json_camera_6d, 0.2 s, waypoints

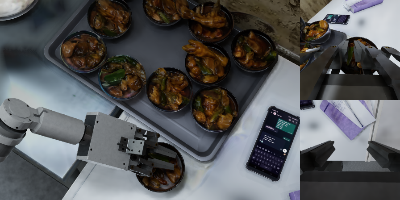R 353 324 803, 1 32 95, 84 51 -18, 74. L 35 125 992, 74 30 60, -19 95 -23, 13. Camera 1043, 0 -34 -94
{"right": {"position": [0.353, 0.324, 0.803], "rotation": [0.542, -0.798, 0.263, 0.840, 0.513, -0.176], "gripper": 0.074}, "left": {"position": [0.035, 0.125, 0.992], "rotation": [0.640, -0.060, -0.766, -0.192, 0.953, -0.235], "gripper": 0.013}}

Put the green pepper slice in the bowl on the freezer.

{"right": {"position": [0.353, 0.324, 0.803], "rotation": [0.542, -0.798, 0.263, 0.840, 0.512, -0.177], "gripper": 0.074}, "left": {"position": [0.035, 0.126, 0.994], "rotation": [0.637, -0.062, -0.768, -0.192, 0.953, -0.236], "gripper": 0.011}}
